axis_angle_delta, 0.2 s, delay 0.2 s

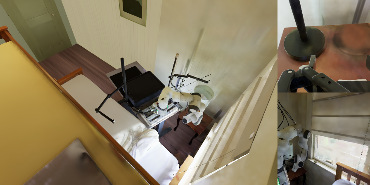R 234 458 -140, -8 83 -54, 100 9 -1, 88. Camera 712 -818 1741, -53 34 -78, 54 84 0

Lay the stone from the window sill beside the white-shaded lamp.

position: 5.3 -3.4 2.5; rotation: -0.50 -0.07 -0.86 10.2; gripper: 8.8
